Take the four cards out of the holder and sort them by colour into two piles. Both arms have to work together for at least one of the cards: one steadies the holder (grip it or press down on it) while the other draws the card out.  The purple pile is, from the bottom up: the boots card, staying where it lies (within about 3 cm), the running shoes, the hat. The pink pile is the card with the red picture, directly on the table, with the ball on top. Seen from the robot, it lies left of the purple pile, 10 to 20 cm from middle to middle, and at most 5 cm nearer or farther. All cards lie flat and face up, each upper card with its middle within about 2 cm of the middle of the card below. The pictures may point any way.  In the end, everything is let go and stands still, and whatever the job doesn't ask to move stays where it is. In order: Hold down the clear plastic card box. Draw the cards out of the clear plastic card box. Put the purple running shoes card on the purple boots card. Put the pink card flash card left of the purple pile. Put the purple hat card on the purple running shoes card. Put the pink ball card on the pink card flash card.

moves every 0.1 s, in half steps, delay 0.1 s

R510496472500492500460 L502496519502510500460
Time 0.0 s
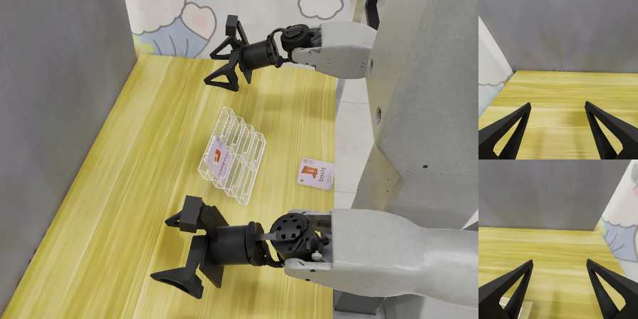C550 R480649443408537510511500599089e638637421 L467645324407534514514499599089e625636308

R519496441500484500460 L503490542506520499460
R527496422500480498460 L504486550506524499460
R526508454501488496460 L500488529502514500469
R525510458501486496461 L500486531504516501485
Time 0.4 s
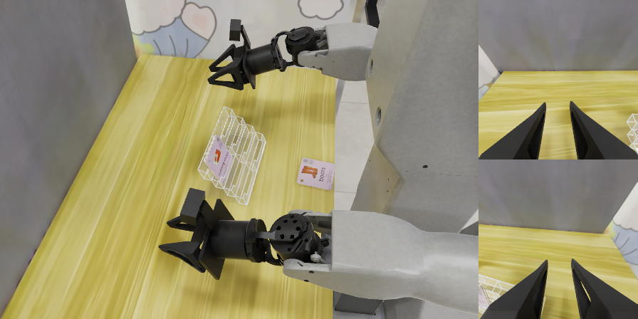C550 R482647433407536502503501600031e641635422 L468645331410534526526495597034e625636304

R529508443502484498477 L501482543506522501500
R532506425502480498500 L502480549506526501500
R534516426501480496500 L502482549506526501500
R533524431501480496500 L501482551508526502500
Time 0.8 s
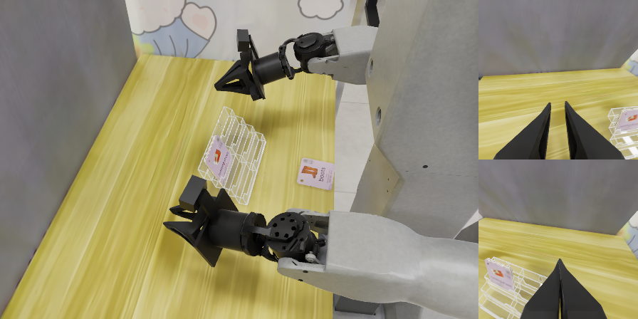C550 R486647422407536493492501600000e645633424 L469643339415533541540490591023e622637299

R530524439500482498500 L500486547506524501500
R532532437500482498500 L500486547506524501500
R532538437503482497500 L501484551506528499500
R530540445503484497500 L501486545504524499500
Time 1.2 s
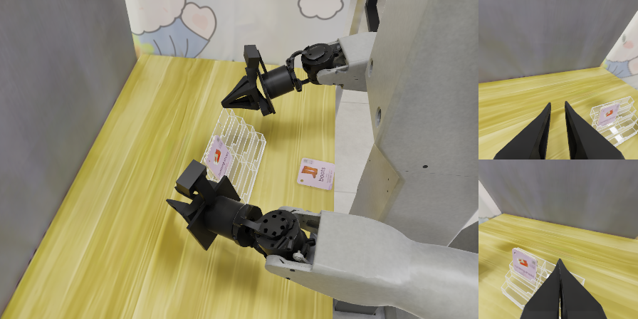C550 R490649409408535482481501598000e649631426 L470641349424530557556485582023e617638294

R528542447501484496500 L499486543504524501500
R529546443501484496500 L500488547504528499500
R527544449501486496500 L501490541504524499500
R527544449500484498500 L496490536502524498500
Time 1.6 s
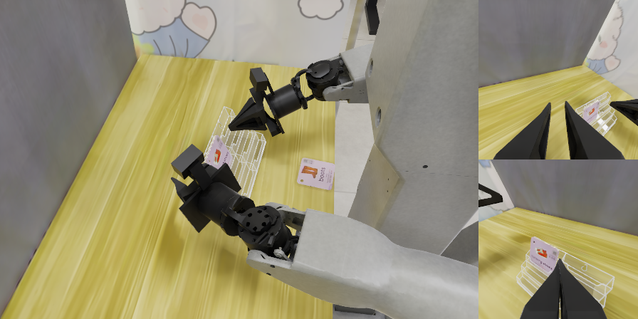C550 R494655398411536473471501596000e650630429 L471639358436528572570481569023e609639289

R529546443502484498500 L501492541502528498500
R527544451503486497500 L500496537500524498500
R518524473501492496500 L494492536500526498500
R507510495 L501494543501534494500
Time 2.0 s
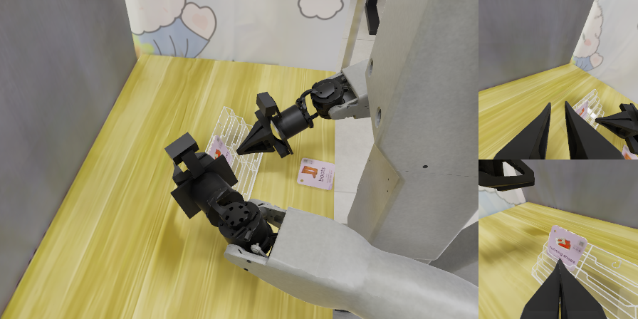C550 R498662388414536465463501593000e651629430 L472638366451527583580477555023e600640284

R503506503 L499498545499538494500
R504506501 L494498538497536495500
R504506501 L493502533495534495500
R504504501 L495504532495536493500
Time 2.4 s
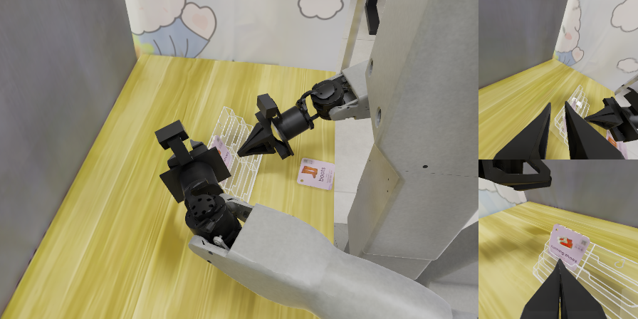C550 R498663388414537465462501593000e651629430 L474639375476528593590472532023e585640279

R504504501 L494506527493536492500
R502504498 L490510520491534494500
R502502498 L488510518491534494500
R502500500e500500510 L490510518490536492500
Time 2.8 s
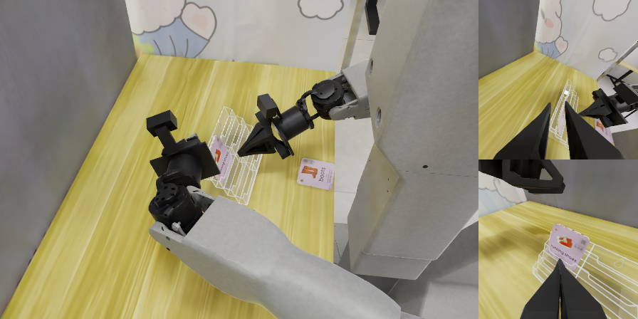C550 R498663388414537465462500593000e651629431 L476642381503531595594466508023e567638275

Re499500512 L490510516489532494500
L487506514491526496500
R499500496 L487504512493522496500
R499500496 L490502506496512499500
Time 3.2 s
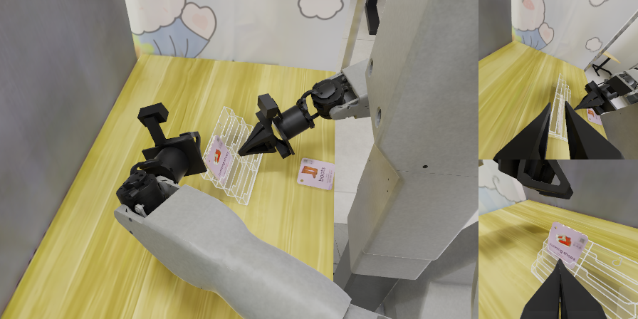C550 R499663389414537465462500592000e651629432 L476644385526535590591460489023e552634275

L492502507496510499500
L498506508497514497500
L499512512495518497500
L491502512494518499500e448480505
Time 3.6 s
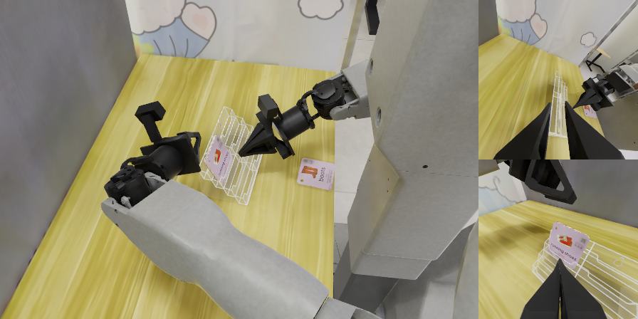C550 R499663388414537465462500592000e651629432 L477647386539536585587455479023e544632276

L488496508496510501500e463484500
L489492504
L494494499
hold
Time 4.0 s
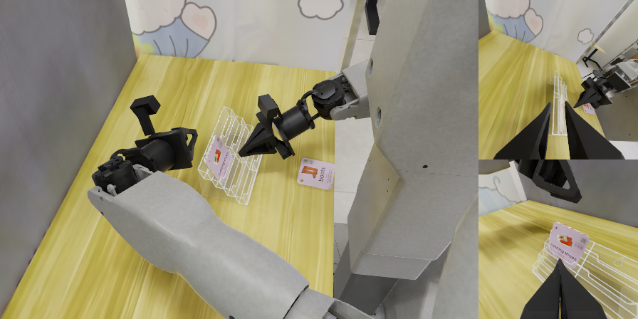C550 R499663388414537465462500592000e651629432 L475645387542537583586455476023e539630277

hold
hold
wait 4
R488516489 L505514505
R476534480500498500500 L508528510500498500500
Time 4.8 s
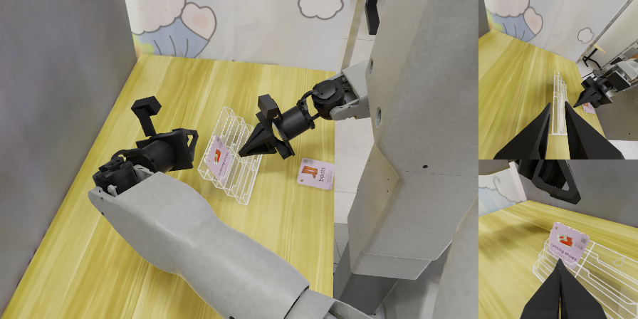C550 R499664388414537465462500592000e650629432 L475646387542537583586456476023e539630277

R479526485 L506524510
R479520491 L510530508
R484522490 L510532512
R488522491 L506526510
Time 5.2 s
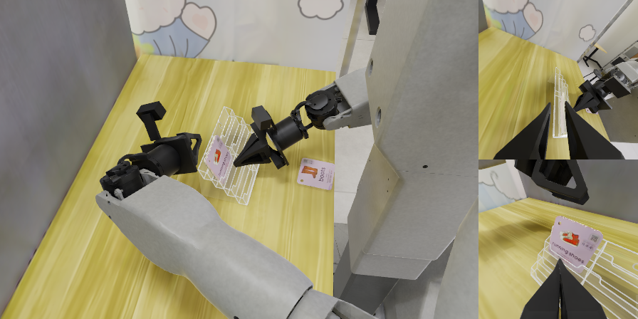C550 R496669386415538464461501592000e647632431 L477650388542537583587456477023e540631278

R493518496 L503514505
R496516499
R496514501
R500514502
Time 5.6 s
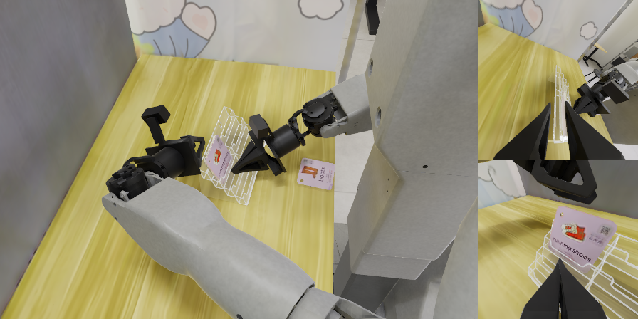C550 R495674385415538464461501592000e645633430 L478653389542537583586455476023e541632279

R500510502
R502512502
R503516503
R505520503
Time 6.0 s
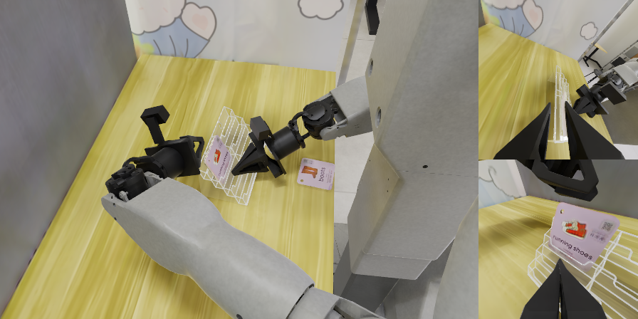C550 R495674385414536463461500592000e645633430 L478653389542537583586455477023e541632279

R507522504
R507522504
R507522504
R507522504
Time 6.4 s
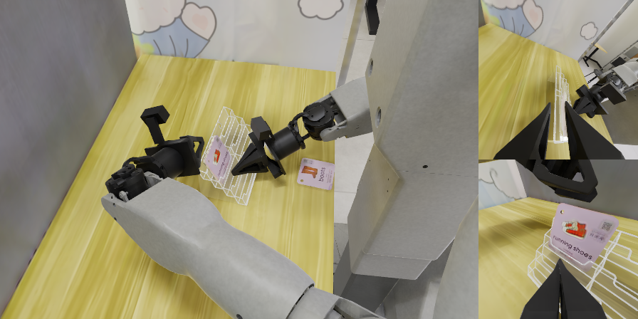C550 R495674385414534463461500592000e645633430 L478653389542537583586455477023e541632279

R508522502
R508520502
R507520504
R507520504
R508520502
R508520502
R507520504
R507520504
R508520502
R508520502
R507520504
R507520504 L515500497
R508520502 L528498494
R508520502 L528498494
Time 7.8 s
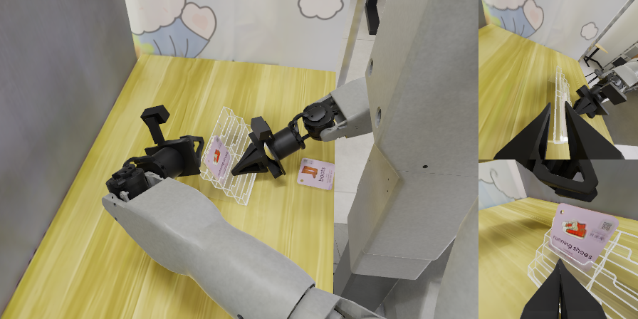C550 R495674384414534463461500592000e645633430 L478653390541537583587456477023e542632279

R507520504 L522510492
R507520504 L515516495
R508520502 L515516495
R508520502 L511510496
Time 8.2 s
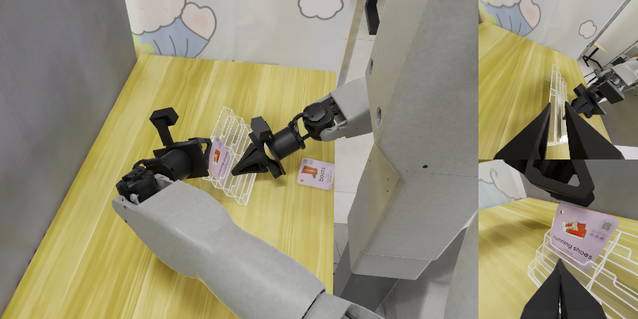C550 R495674384414534463461500592000e645633430 L482654389541537583587456477023e545633277

R507520504 L509510496
R507520504 L509510498
R507520504 L509514498
R508520502 L511518496
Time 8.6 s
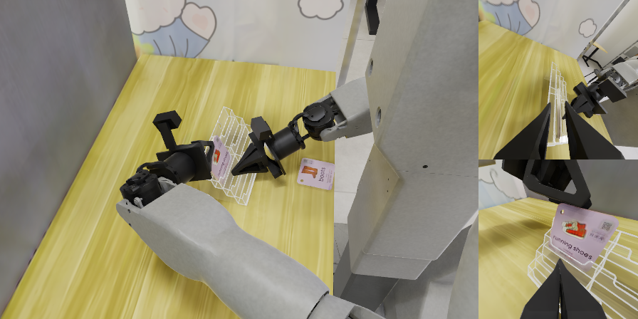C550 R495674384414534463461500592000e645633430 L483656389541537583587456477023e546633277

R508520502 L509512498
R507520504 L505508497
R507520504 L503504497
R508520502
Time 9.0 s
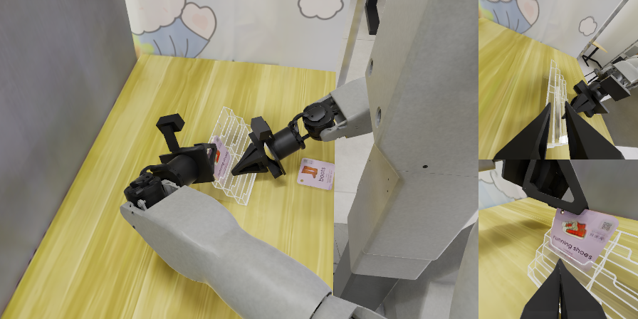C550 R495674384414534463461500592000e645633430 L484657388541537583587456477023e547633277

R508520502
R507520504
R507520504
R508520502
R508520502
R508520502
R507520504
R507520504
R508520502
R508520502
R507520504 L500500500500498500477
R507520504 L500500502500498500477
R508520502 L502500500500500500490
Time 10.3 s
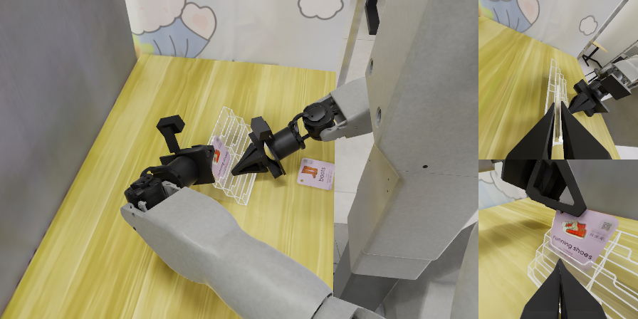C550 R495674384414534463461500592000e645633430 L484658388541537583587455477009e547633276

R508520502 L500498500500500500494
R507520504 L500500500500500500494
R507520504 L500498502500500500494
R508520502
R508520502
R507520504
R507520504
R507520504
R508520502
R508520502
R507520504
R507520504
R508520502
R508520502
R508520502
R507520504
R507520504 L489472502
R508520502 L478444506
R508520502 L474412507
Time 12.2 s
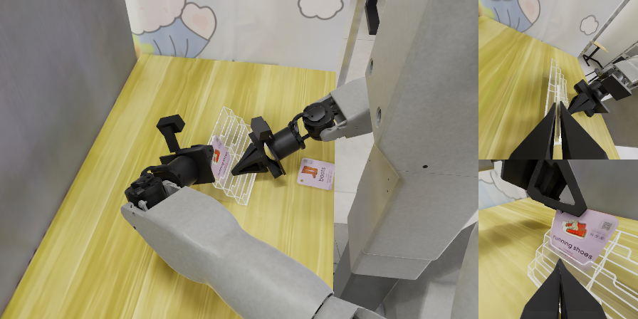C550 R495674384414534463461500592000e645633430 L483657388541538583587455478007e546633276

R507520504 L472386508
R507520504 L485426505
R508518502 L494478501
R508518502 L500506498
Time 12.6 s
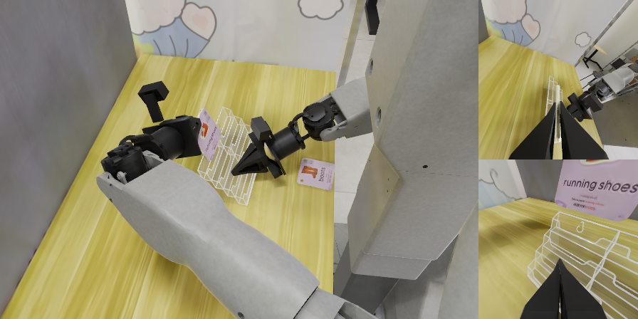C550 R495674384414534463461500592000e645633430 L478639390540537584587457477007e541631277

R508520502 L504510499
R508520502 L500504498
R508518502 L497498497
R507520504 L496498499
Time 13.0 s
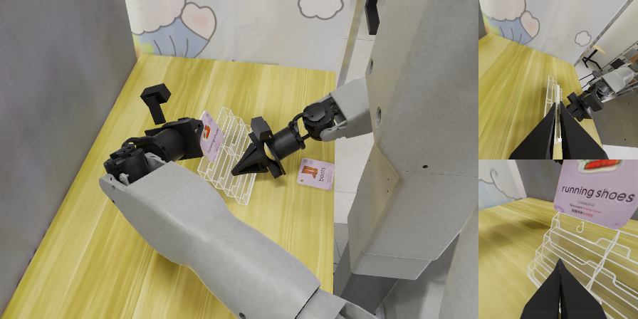C550 R495674384414534463461500592000e645633430 L480641390541537583586455477007e541631276

R508520502
R508518502
R508520502
R508520502
R508518502
R507520504
R502500502
R496480501
R507456508
R515430514
R519428516501500506500
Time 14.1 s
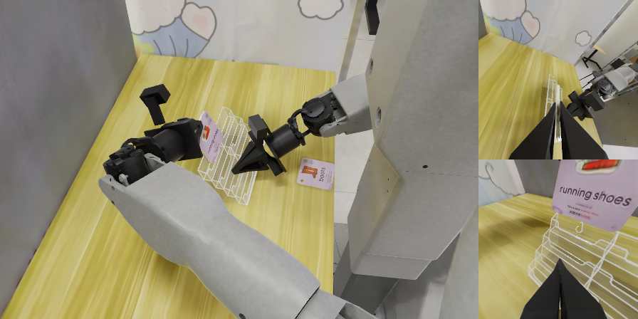C550 R495671385415539464461501592000e646632430 L479641389541537583587455477007e542631276

R524442530502504502500 L509506477501490496494
R522446541504506501500 L518512455502480492494
R516440548505508503500 L529524441503478488494
R513440552505510505500 L537534442501478486494e581500448
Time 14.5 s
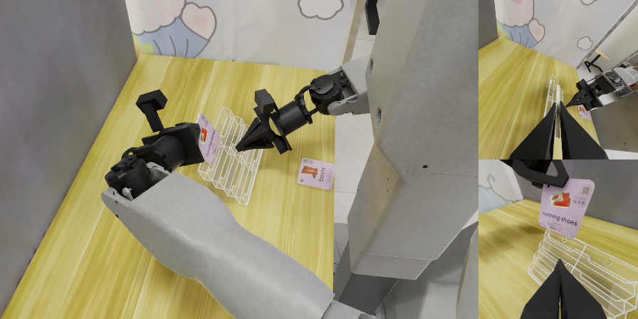C550 R497659394413539469465497594000e651629433 L480641382533534588587453486007e550632272

R513448554503510503500 L536528448501478486494e578496451
R512450558505510503500 L534520446501480486494
R509466533503506503500 L520516465500486492494
R510480539503506503500 L523518468500486492494
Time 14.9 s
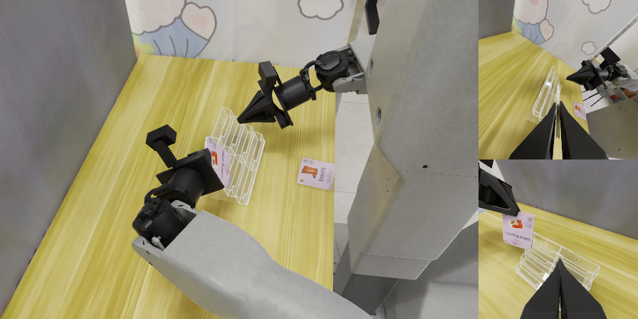C550 R498651404411539476472493596000e654627434 L484645373523531592585447497007e562632264

R513488556505510503500 L527516461502482490494
R513490574508514502500 L529514449504478489494e575486463
R514500566505512503500e520480521 L536530446501478486494e576482459
R511510562505512503500e518484520 L535528444501480486494
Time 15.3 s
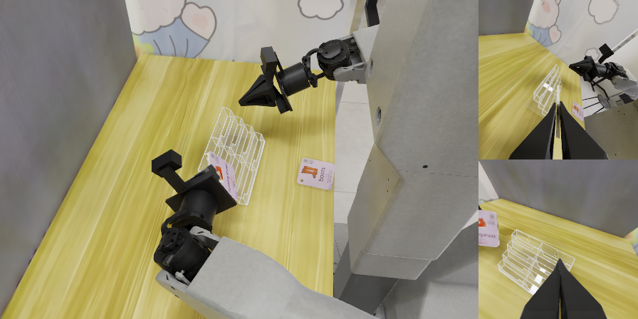C550 R499650416409539486480488597000e657625436 L487648365512529595581441508007e575631260

R512518566508510502500 L528518445503478488494
R510512539504506501500 L522514472502488492494
R509500508 L529516469502486490494
R506494491 L527518453503478488494e570476478
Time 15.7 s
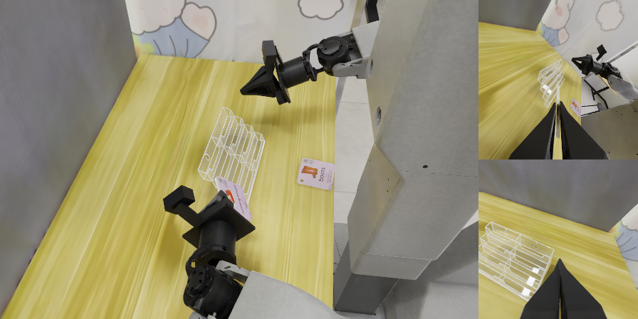C550 R500654427408540494486484598000e658623438 L491651355502528596575436517007e588627255

R506492493 L524516446502476490494e571472474
R505490495 L538530445501478486494
R505494497 L537526442501474486494
R502496498 L529516451503478488494
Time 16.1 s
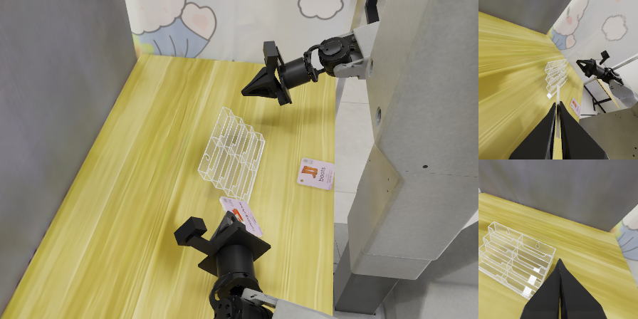C550 R501654427408539493486485598000e659623438 L494654344488527595566431528007e600623252

L534526456503478486494
L533530452505476487494e569474501
L526524454504478491494e558474498
Re499498514 L525536471502488492494
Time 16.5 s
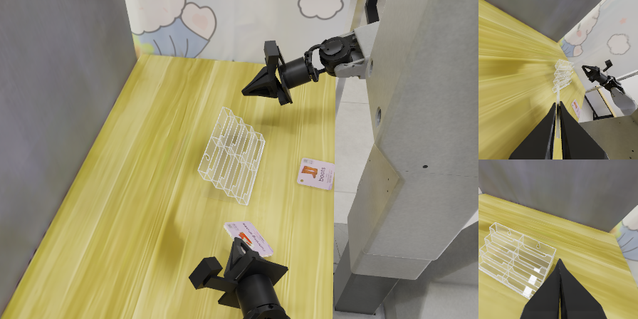C550 R501653426408539493486485598000e659622438 L498658334474526593555425536007e613620253

Re499498516 L514540483499492494494
L503536486501492496494
L504522493
L503520497
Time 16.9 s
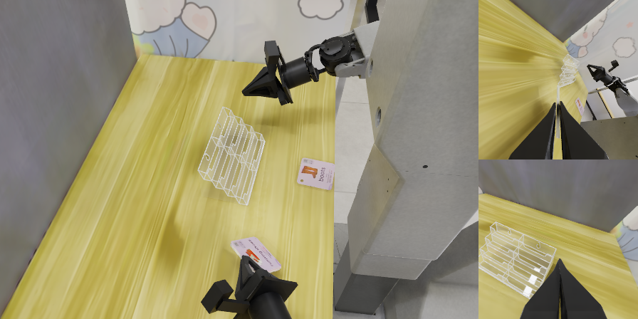C550 R501653426408539492485485598000e659622440 L500665329469527591550423540007e618618254

L504520501
L502520502
L500518502
L498512502
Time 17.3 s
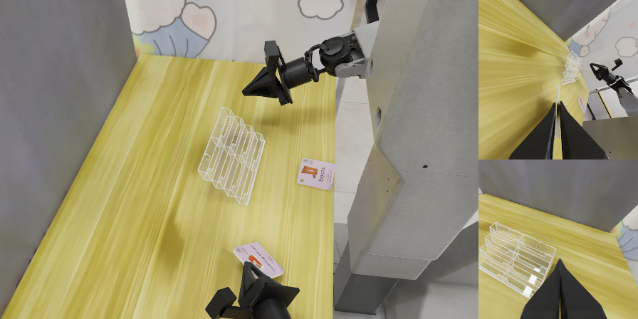C550 R501653426408539493486485598000e659622440 L502669329469527591549423540007e618619254

L498512502
L500514502
Re497498514 L498510502
Re499498514 L498502502
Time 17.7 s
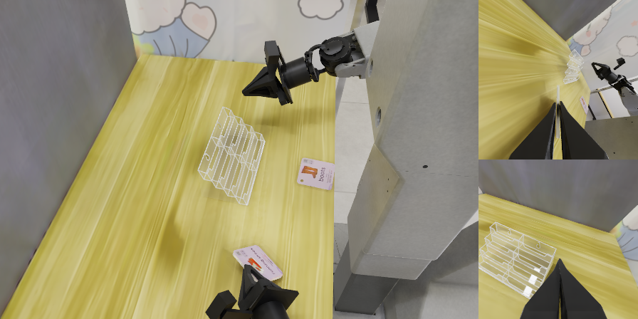C550 R501653426408539493486485598000e659622440 L502672329469527591549423540007e618619255

L497498503
L499498504
L499498504
L499498504
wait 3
L502498502500500500540
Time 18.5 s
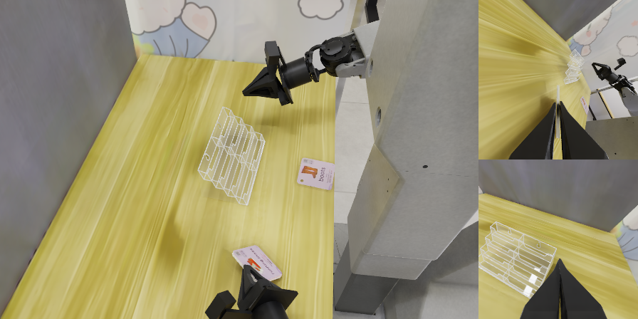C550 R501654426408539492485485598000e659622442 L501672329469527591550423540007e617620255

L503496503500500500540
L505492505500500500540
L507492504500500500540
L507494504500500500540
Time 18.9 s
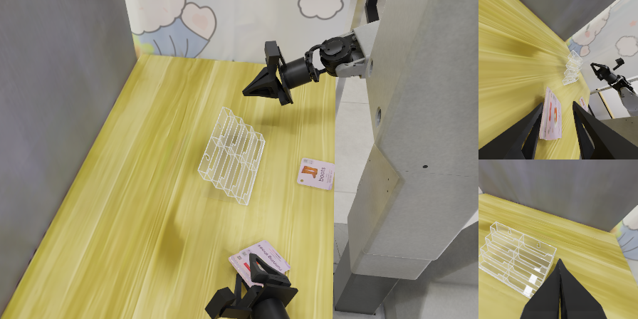C550 R501654426408539492486485598000e659622442 L501670330469526591550423539056e617620255

L510498502498500498527
L506496501498500498511
L506494501
L506498501
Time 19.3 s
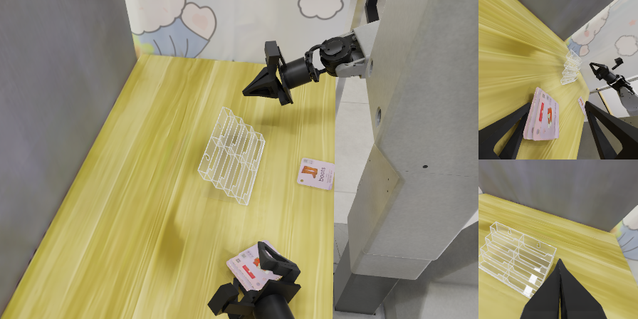C550 R501654426408539493486485598000e659622442 L502669331469526591551423539089e618619255

L504502499
L492502490
L481502482
L474490476
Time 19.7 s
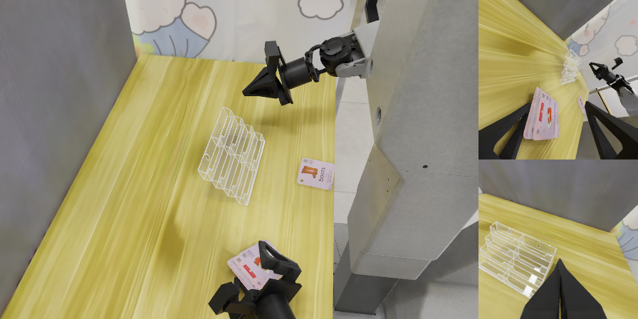C550 R501654426408539493486485598000e659622442 L502669331469527591550423539089e618619255

L472476478
L481450486
L493432494
L500452500
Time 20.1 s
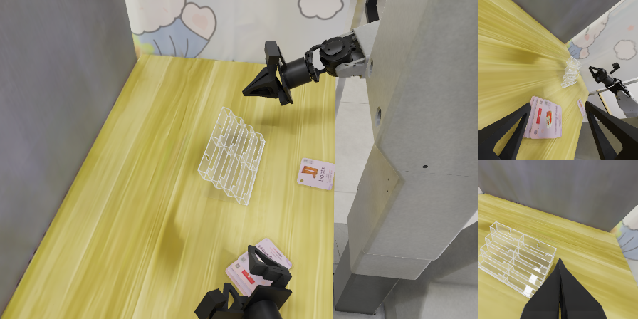C550 R501654426408539492486485598000e659622442 L497663327469527591550423540089e616619253

L506488501
L508510502
L504508499
L503506497
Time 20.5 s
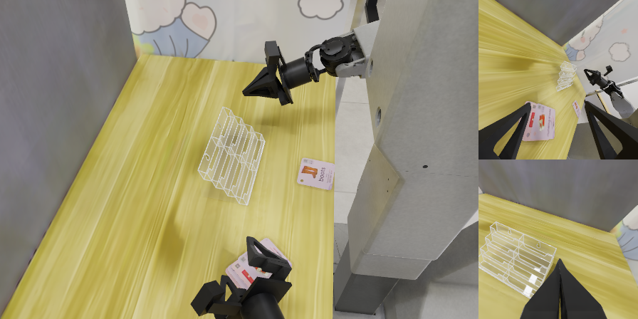C550 R501654426408539492486485598000e659622442 L497658327469526591551423539089e617618252

L503504497
L502504498
hold
hold
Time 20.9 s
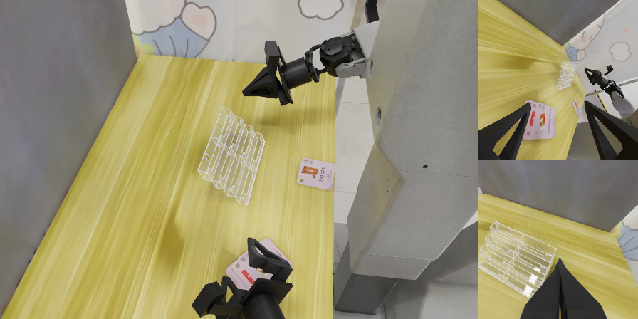C550 R501654426408539492486485598000e659622442 L498659327469526591550423539089e617618253

hold
L502502500500500502500e503500503
L505508505495500505500e510504510
L512516511490500510500e519506518
L521520519484502515500e529508529
L526522524482502519500e537510537
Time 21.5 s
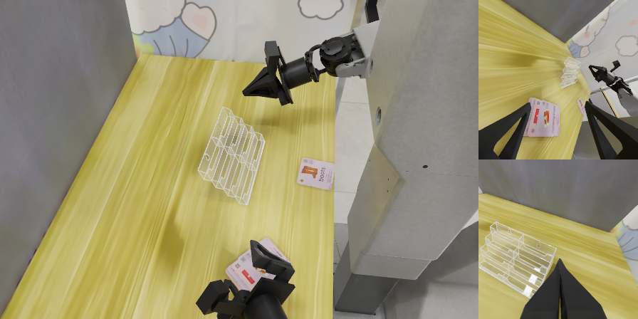C550 R501654426408539492486485598000e659622442 L500663328468533589555430545089e620618255

L528522524479502522500e542510544
L529524525475502523500e546510551
L528522524472502525500e549508556
L526518522472504527500e551508558
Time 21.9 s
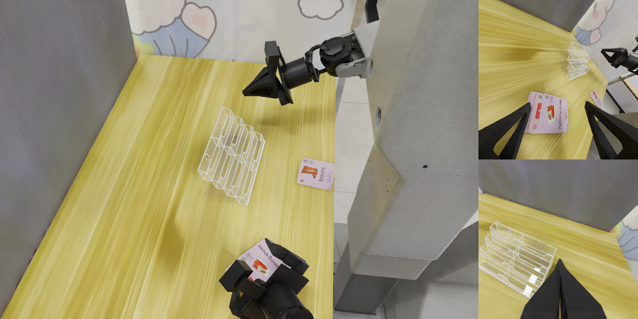C550 R501654426408539492486485598000e659622442 L505668331465543583565447555089e627620263

L524514520472504527500e551504560
L521510517472504527500e550502562
L519504514472504527500e548500561
L516502510474502525500e545498559
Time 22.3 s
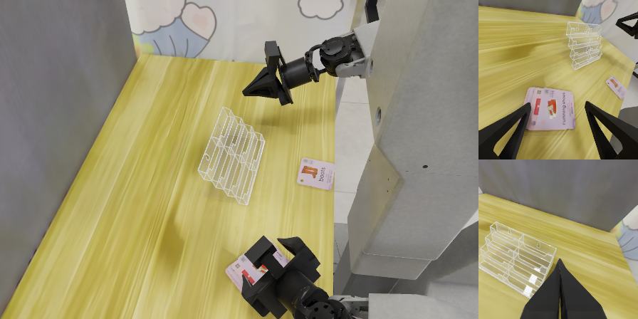C550 R501654426408539492486485598000e659622442 L509673334458556572575477562089e637621275

L515498507477502522500e540496554
L511498504478502518500e533496548
L507494504481502514500e526496540
L505492503487502512500e520496531
